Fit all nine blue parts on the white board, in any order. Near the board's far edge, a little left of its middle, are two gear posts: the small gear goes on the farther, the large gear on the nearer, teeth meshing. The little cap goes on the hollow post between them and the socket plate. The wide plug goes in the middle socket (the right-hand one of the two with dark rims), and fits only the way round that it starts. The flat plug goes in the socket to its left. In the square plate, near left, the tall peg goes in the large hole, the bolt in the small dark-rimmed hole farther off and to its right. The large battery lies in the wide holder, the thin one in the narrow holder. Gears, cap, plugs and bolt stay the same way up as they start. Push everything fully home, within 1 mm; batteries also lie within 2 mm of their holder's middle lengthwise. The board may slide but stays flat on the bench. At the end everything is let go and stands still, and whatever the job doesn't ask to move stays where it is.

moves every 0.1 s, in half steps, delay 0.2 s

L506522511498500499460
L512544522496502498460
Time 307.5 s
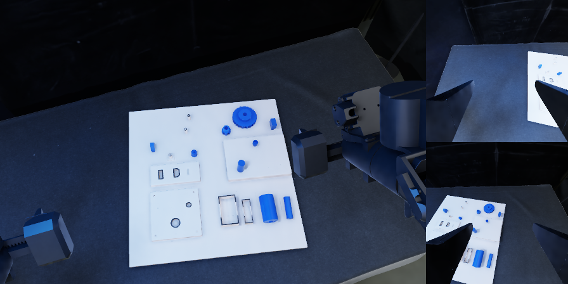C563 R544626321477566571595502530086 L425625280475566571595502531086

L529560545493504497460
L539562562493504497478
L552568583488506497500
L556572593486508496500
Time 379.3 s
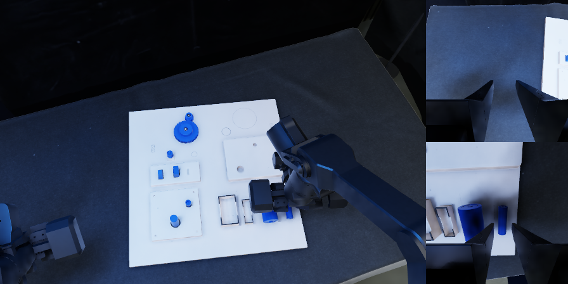C563 R539685304500600499600500507026 L421654282482582554595500531032

R501516503
R499516502
R500512500
R500506500
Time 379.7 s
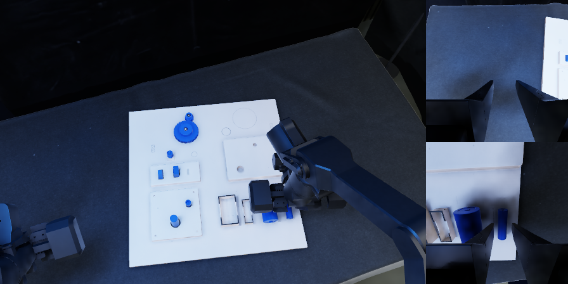C563 R539688304500600500600500507026 L421654282482582554595500531032

hold
hold
hold
R500500500500500500481
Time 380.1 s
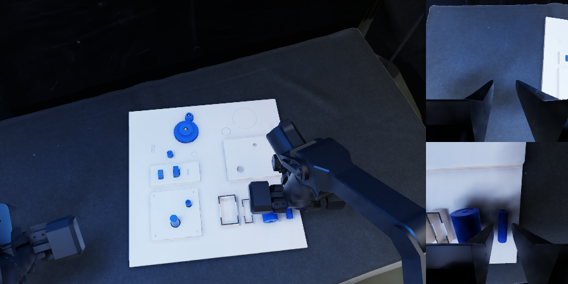C563 R540688304500600500600500507026 L421654282482582554595500531032

R500500500500500500481
R499498502500500500493
hold
hold
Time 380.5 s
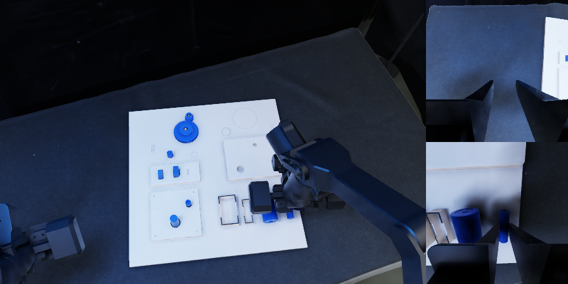C563 R539688304500600500600500507010 L421654282482582554595500531032

hold
R501490498500500500504
R501478498
R496458498
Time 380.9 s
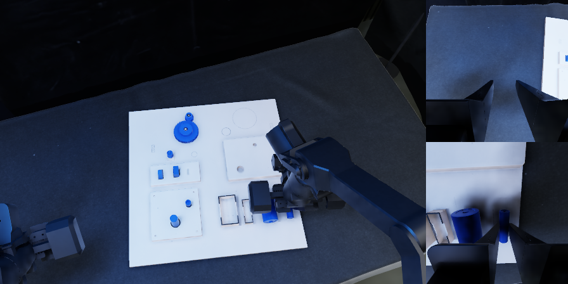C563 R539688304500600499600500507010 L421654282482582554595500531032

R489446500
R463448495500498500500
R440456492500496500500
R422482489
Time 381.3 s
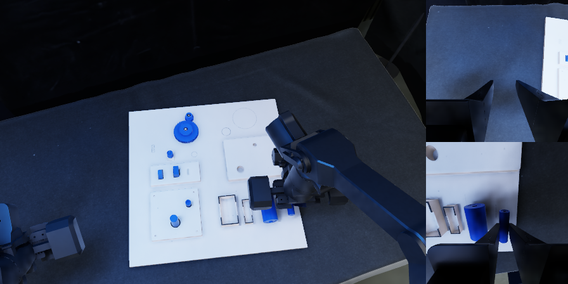C563 R537679304500600499600500508010 L421654282482582554595500531032

R416506489500496500500
R425524492499496502500
R437530495
R467528497500498500500
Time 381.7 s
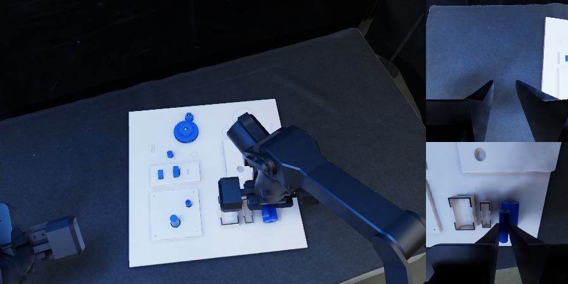C563 R520680302500600499599500511010 L421654282482582554595500531032

R487520499
R497514501
R499510502
R499506502
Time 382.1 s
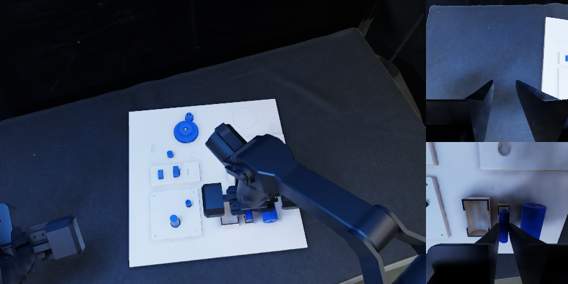C563 R517684302500600499599500511010 L421654282482582554595500531032

R502504501
hold
hold
hold
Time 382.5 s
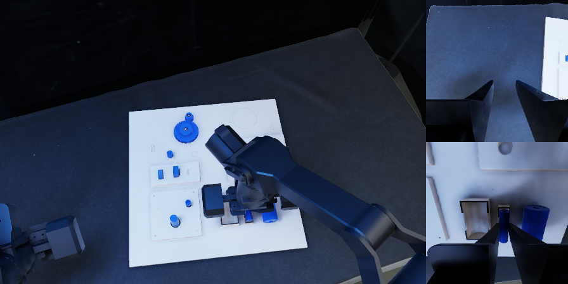C563 R517685302500600499599500511010 L421654282482582554595500531032

hold
R500502500
R500504500
R501506498
R500506500
R500506500
R500506500
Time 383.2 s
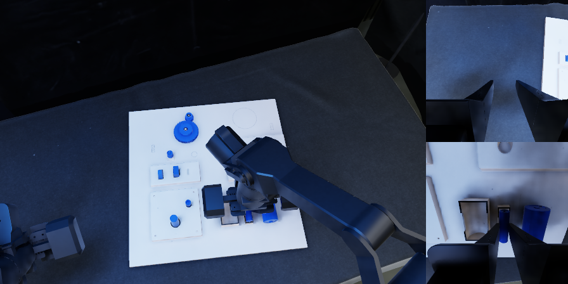C563 R517685302500600499599500511010 L421654282482582554595500531032

R500508500
R498508499
R500508500
R501508498
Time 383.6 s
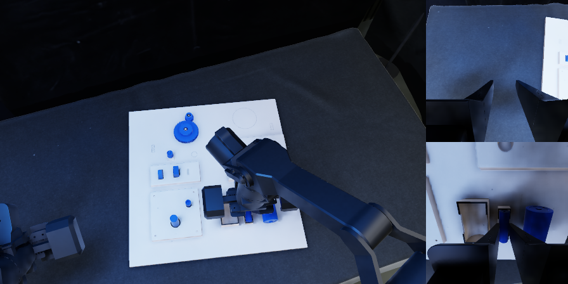C563 R517687302500600499599500511010 L421654282482582554595500531032

R500504500
hold
hold
hold
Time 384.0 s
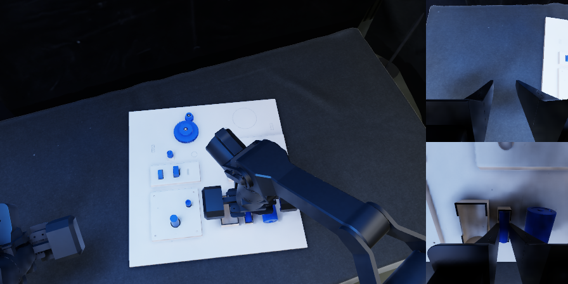C563 R517688302500600499599500511010 L421654282482582554595500531032

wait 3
R500500500502500501514
R497500501500500500510
R500500500498500499506
hold
R498494499
R500486500
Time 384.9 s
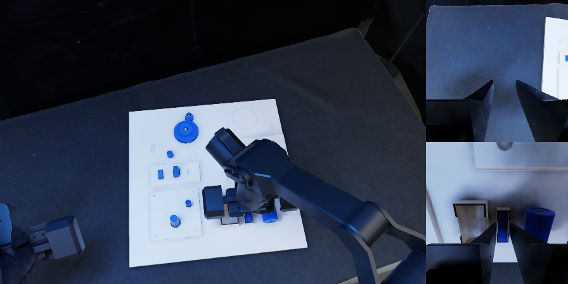C563 R517688302501600499599499511020 L421654282482582554595500531032

R502472501
R507468499
R522468500
R535474504500498500500
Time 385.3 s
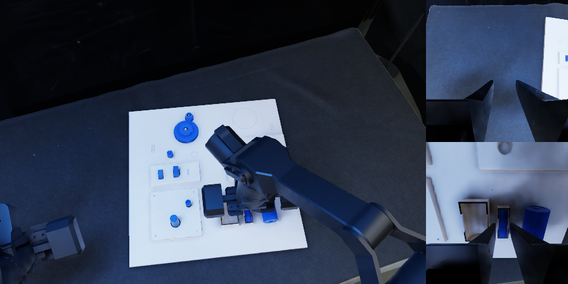C563 R517683302501600499599499511020 L421654282482582554595500531032

R544484503
R546494504502498501500
R540500504
R529500503
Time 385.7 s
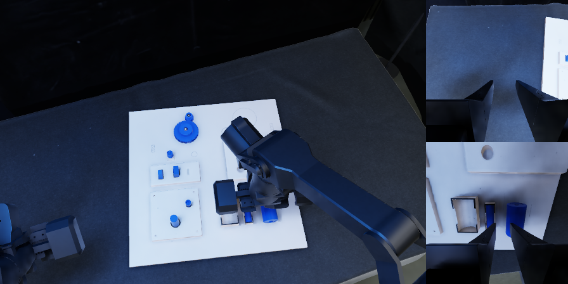C563 R526680303500600500599500513020 L421654282482582554595500531032

R515500500
R505500498
hold
hold
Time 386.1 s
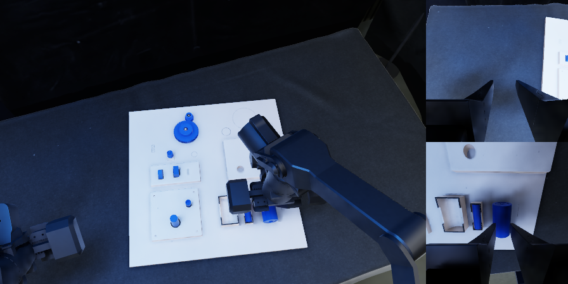C563 R528680303500600500599500513020 L421654282482582554595500531032

hold
hold
R499504502501500498525
R499514502499500497525
R499522502500502500512
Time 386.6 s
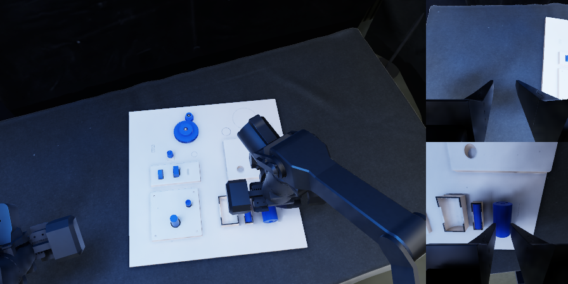C563 R528680303500600500599500513041 L421654282482582554595500531032

R501528503
R502526501
R500522500
R500512500
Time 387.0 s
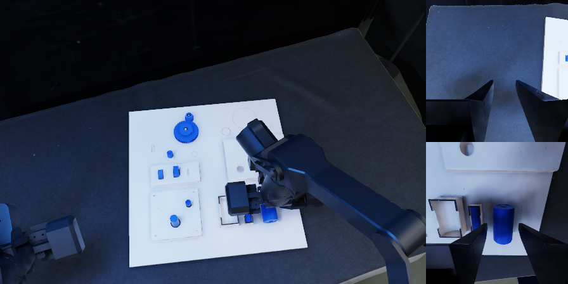C563 R528685303500600500599500512045 L421654282482582554595500531032

hold
hold
hold
hold
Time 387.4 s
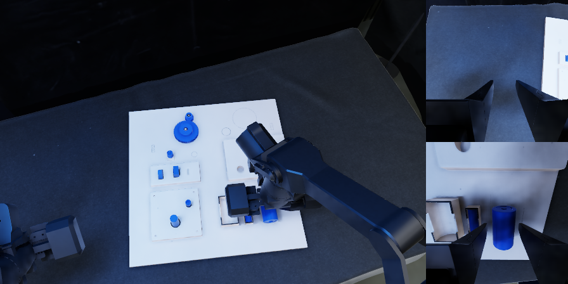C563 R528686303500600500599500512045 L421654282482582554595500531032

hold
R500500500500500500477
R500500500500500500477
R501500498498500499490
R500500500500500500494
R500500500500500500494
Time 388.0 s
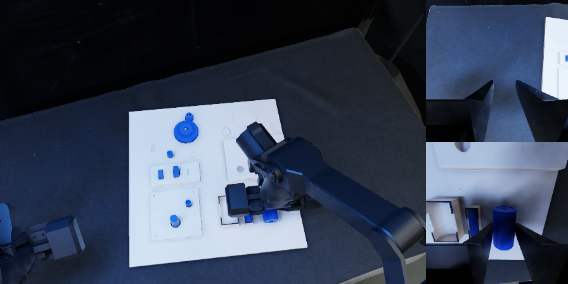C563 R528686303500600500599500512029 L421654282482582554595500531032

R500500500500500500494
R500492500500498500504
R501484498
R498472499
R496466500
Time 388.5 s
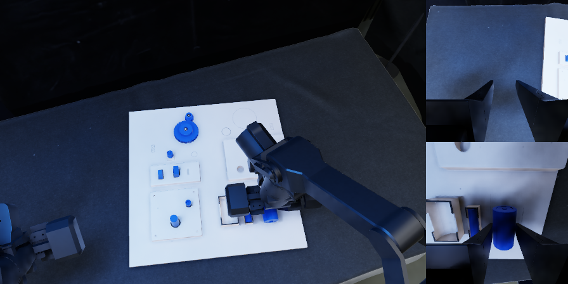C563 R528684303500600500599500513029 L421654282482582554595500531032

R468470499
R441480497
R418490494
R409496494
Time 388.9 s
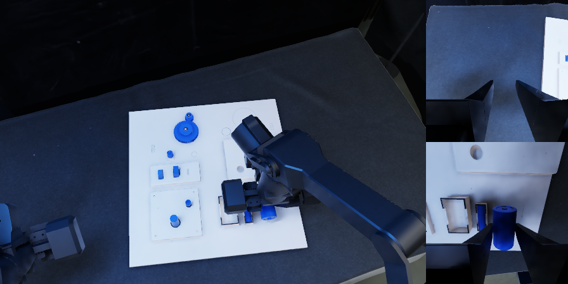C563 R520679303500600500599500513029 L421654282482582554595500531032

R424498496499502502500
R443498496
R474502500
R491506501
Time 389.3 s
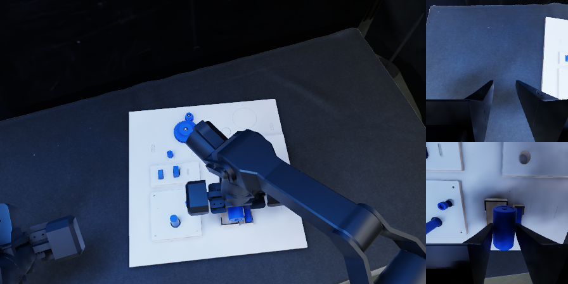C563 R507679302500600500599500512029 L421654282482582554595500531032

R500506500
R500506500
hold
hold
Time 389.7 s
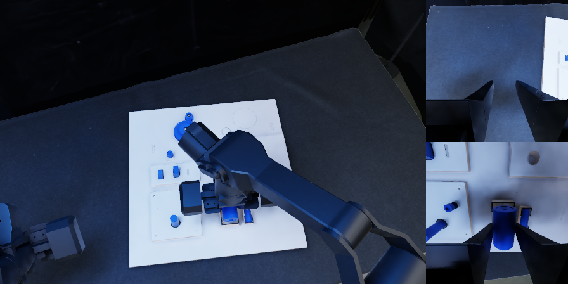C563 R506680302500600500599500512029 L421654282482582554595500531032

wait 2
R500502500
R500504500
R502504501
R502506501
R500508500
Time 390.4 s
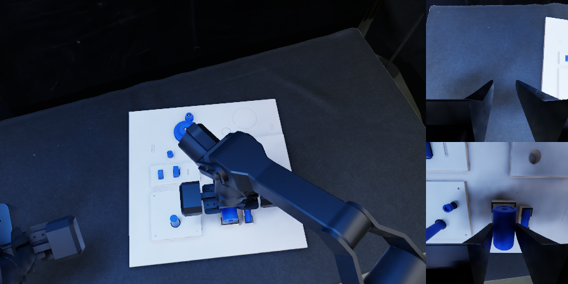C563 R506681302500600500599500512029 L421654282482582554595500531032

R499508502
R499508502
R498508499
R500508500
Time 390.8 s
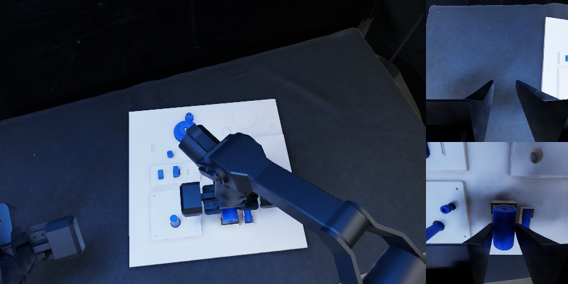C563 R506683302500600500599500512029 L421654282482582554595500531032

R500508500
R499508502
R500506500
R498506499
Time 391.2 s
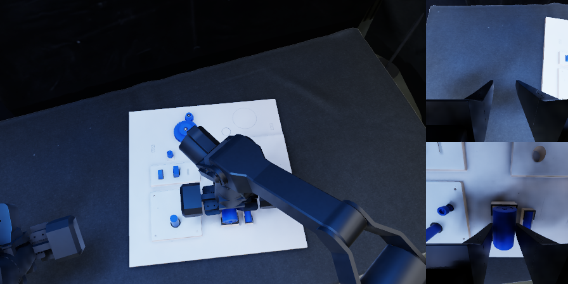C563 R506684302500600500599500512029 L421654282482582554595500531032

R500508500
R500508500
R500508500
R500504500
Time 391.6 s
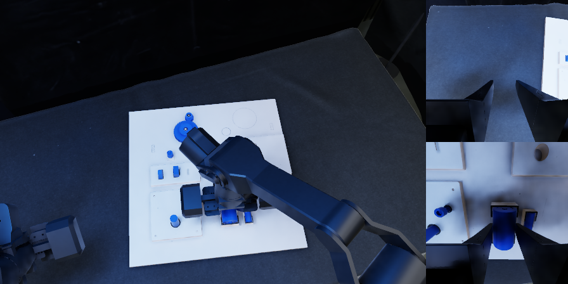C563 R506685302500600500599500512029 L421654282482582554595500531032

hold
hold
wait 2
R500500500502500501516
R500500500500500500516
